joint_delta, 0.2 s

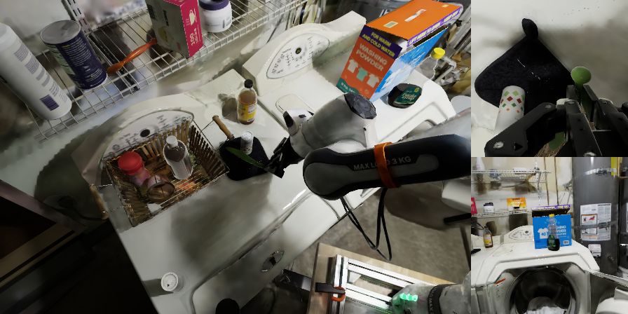R joints 3 9 62 -141 18 166 -40, 525 -225 105, 42 3 -91, 3 100 4, 8. Camera 508 154 782, 16 -48 -86, -95 -31 0

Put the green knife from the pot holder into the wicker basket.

R489317561491703386408492
